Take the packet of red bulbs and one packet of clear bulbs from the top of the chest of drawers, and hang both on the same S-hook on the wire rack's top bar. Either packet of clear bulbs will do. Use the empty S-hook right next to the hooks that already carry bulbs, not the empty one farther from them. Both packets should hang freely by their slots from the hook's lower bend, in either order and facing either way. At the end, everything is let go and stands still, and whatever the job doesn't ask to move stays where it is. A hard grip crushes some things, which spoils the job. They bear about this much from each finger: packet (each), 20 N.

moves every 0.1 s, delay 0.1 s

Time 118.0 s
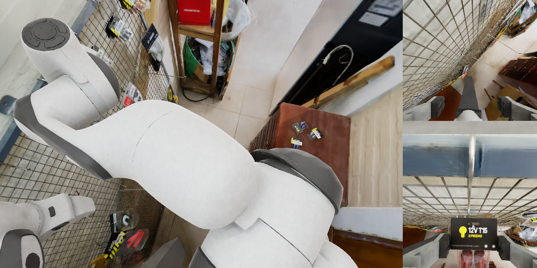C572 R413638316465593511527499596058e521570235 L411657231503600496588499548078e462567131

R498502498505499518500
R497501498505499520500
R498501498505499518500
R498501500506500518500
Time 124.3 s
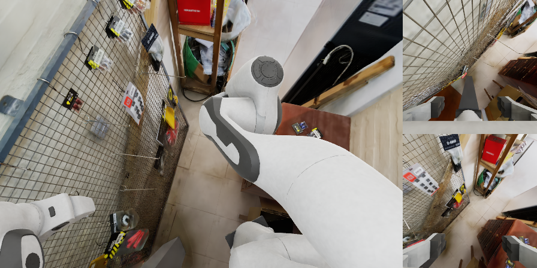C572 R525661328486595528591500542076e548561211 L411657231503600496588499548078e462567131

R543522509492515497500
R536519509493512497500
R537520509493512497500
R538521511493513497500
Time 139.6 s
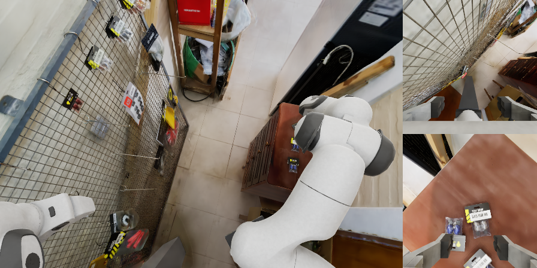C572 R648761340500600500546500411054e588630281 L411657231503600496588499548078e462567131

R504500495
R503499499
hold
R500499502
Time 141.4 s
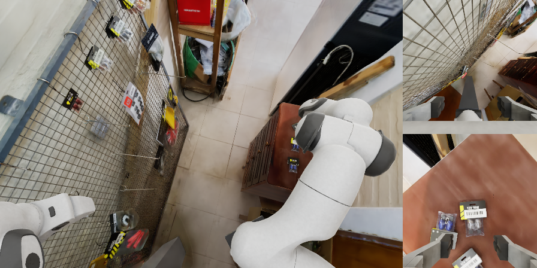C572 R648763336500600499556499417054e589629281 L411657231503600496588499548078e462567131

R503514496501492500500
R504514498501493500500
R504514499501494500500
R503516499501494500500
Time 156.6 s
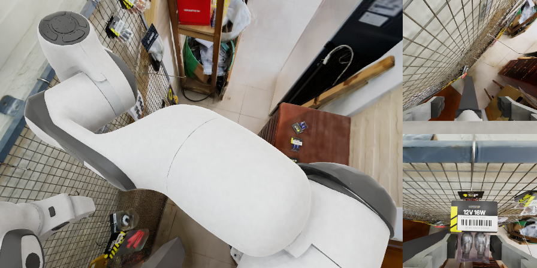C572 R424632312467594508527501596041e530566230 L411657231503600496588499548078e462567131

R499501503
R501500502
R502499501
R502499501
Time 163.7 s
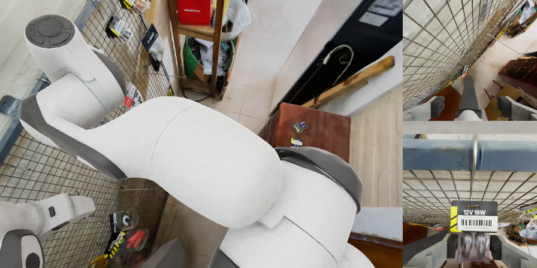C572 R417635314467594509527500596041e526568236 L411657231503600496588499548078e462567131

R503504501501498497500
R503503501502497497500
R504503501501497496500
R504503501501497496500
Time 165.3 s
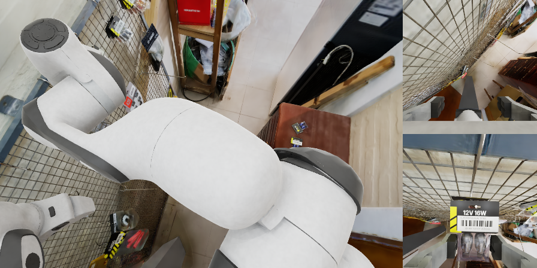C572 R419637314473596511523495597041e526568235 L411657231503600496588499548078e462567131

R500502501
R499502501
R499502501
R499502501
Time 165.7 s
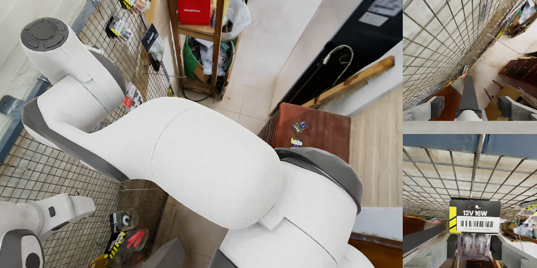C572 R420637314474596511522495597041e526568236 L411657231503600496588499548078e462567131

R499502501
R499501501
R498501501
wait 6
R499501499499501501500
R498503498498502501500
R498505498497502501500
R497506498497503501500
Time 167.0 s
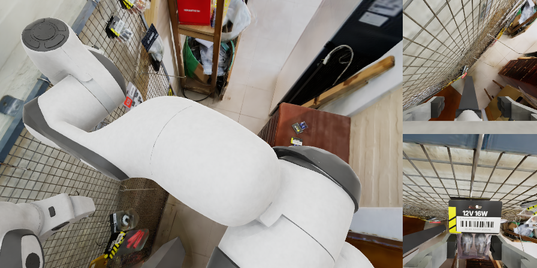C572 R420638314474596510522496597041e525569236 L411657231503600496588499548078e462567131

R496508497497504503500
R494509496496505505500
R493510496498505509500
R492511497499504512500
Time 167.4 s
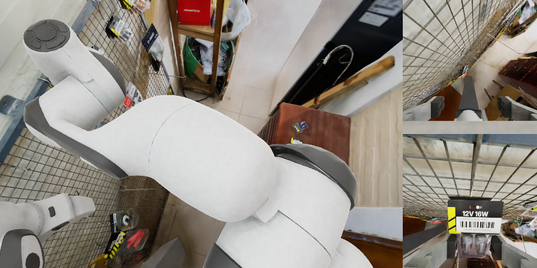C572 R419639315474596509523497597041e525569237 L411657231503600496588499548078e462567131

R493510497500503513500
R494508496502502515500
R494506497503502516500
R495505497503502516500
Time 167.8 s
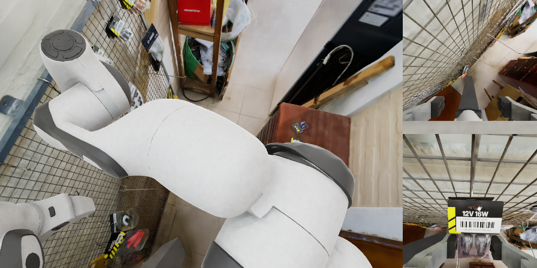C572 R416643315464593510525499597041e524569237 L411657231503600496588499548078e462567131

R496504496503501517500
R497503497504501517500
R499502498504502516500
R500501498504502514500
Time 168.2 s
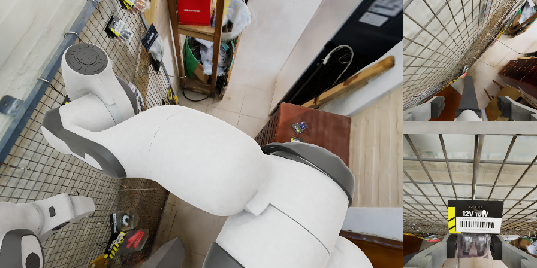C572 R413645315453587512524500597041e525569237 L411657231503600496588499548078e462567131

R500501498504502513500
R501499498503502510500
R503499499502502507500
R504498499502503504500
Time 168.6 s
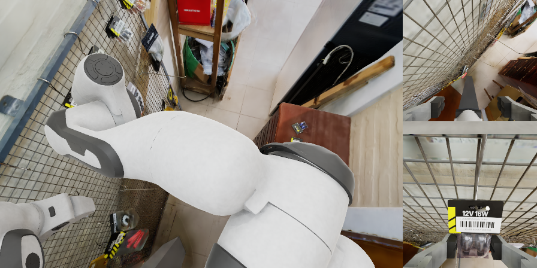C572 R412646314443581514524500597041e525569237 L411657231503600496588499548078e462567131

R504498500501503504500
R503497499501503503500
R503498499501503503500
R503498499501502502500
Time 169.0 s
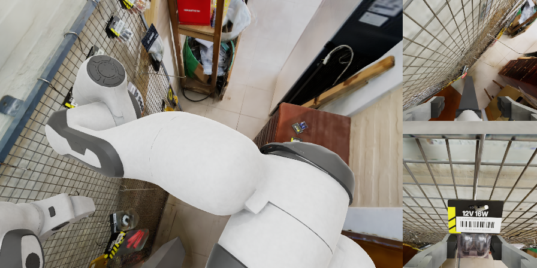C572 R412646315442580514525500597041e525569238 L411657231503600496588499548078e462567131

R503498498
R503498498
R503497499
R502497499
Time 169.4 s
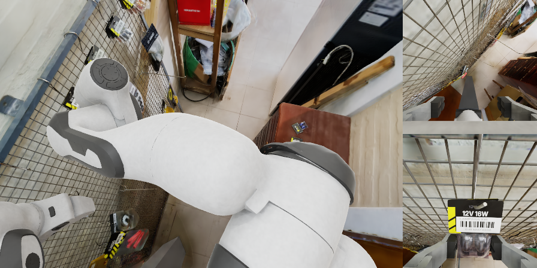C572 R412646315441579516526500596041e525569237 L411657231503600496588499548078e462567131

R502498499
hold
hold
hold
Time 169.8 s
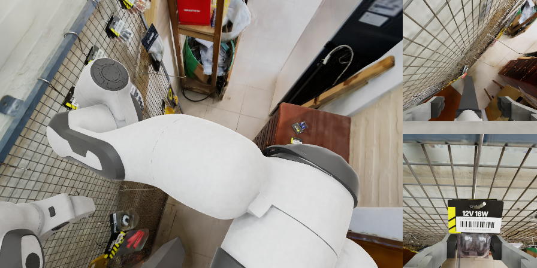C572 R413645314441579517526500596041e526569237 L411657231503600496588499548078e462567131

hold
hold
R499501500500500500538
R499500500500500500538
R499500500500500500524
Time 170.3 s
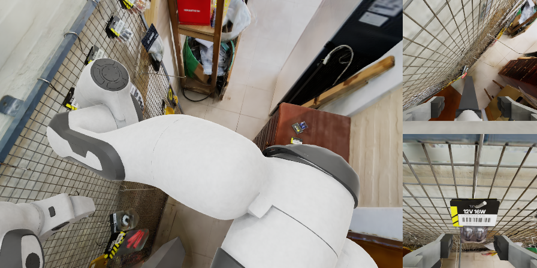C572 R413646314441579517526500596065e526569237 L411657231503600496588499548078e462567131

hold
hold
hold
hold
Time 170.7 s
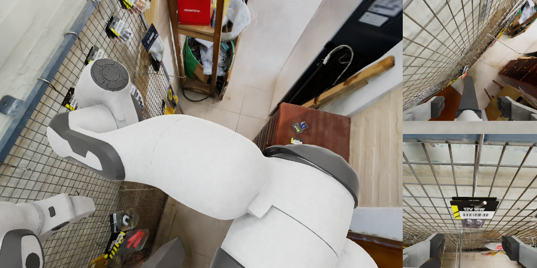C572 R413646314441579516526500596077e526568236 L411657231503600496588499548078e462567131

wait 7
R505499499
R511497497
R523495494
R533493491
R532494491
R532494489
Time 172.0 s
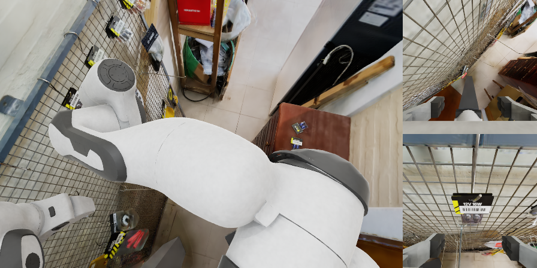C572 R416645314440578517527500596077e527568235 L411657231503600496588499548078e462567131

R529495489
R526496489
R524497490
R521498491
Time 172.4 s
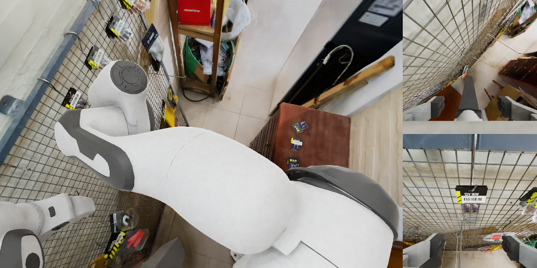C572 R423643312440578517527499596077e531565229 L411657231503600496588499548078e462567131

R519498492
R517499493
R516498494
R516498494
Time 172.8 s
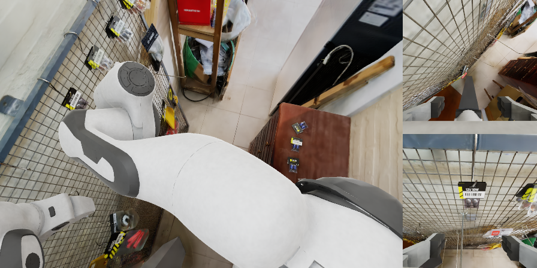C572 R427642311440578518527499596077e533564225 L411657231503600496588499548078e462567131

R514499495
R512499496
R509500496
R508500497
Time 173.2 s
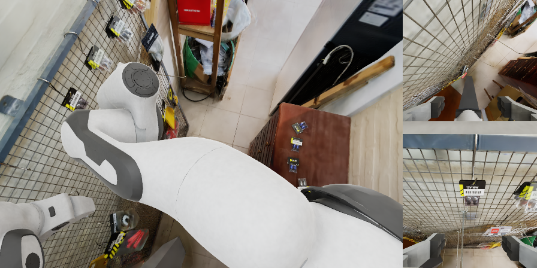C572 R429642310440578518527499596077e534563223 L411657231503600496588499548078e462567131

R507500497
R506500498
R506500498
R504500499
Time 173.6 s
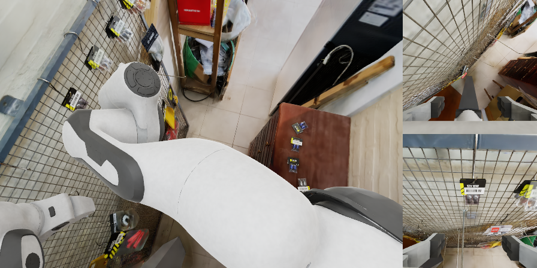C572 R430642310441579517527499596077e534563223 L411657231503600496588499548078e462567131

R502500499
hold
hold
hold
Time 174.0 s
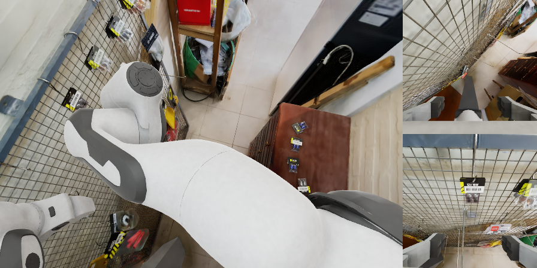C572 R431642309441579517526500596077e535563222 L411657231503600496588499548078e462567131

hold
hold
hold
hold
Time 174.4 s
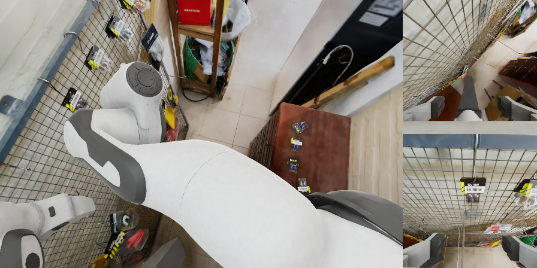C572 R431642309441579516526500596077e535563222 L411657231503600496588499548078e462567131

hold
hold
hold
hold
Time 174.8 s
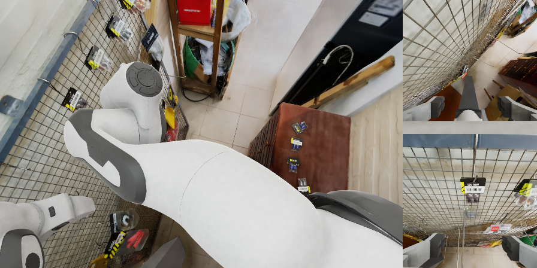C572 R431642309441579516526500596077e535563222 L411657231503600496588499548078e462567131

hold
hold
hold
hold
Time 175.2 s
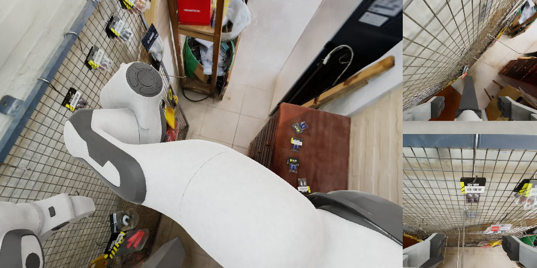C572 R431642309441579516526500596077e535563222 L411657231503600496588499548078e462567131

done
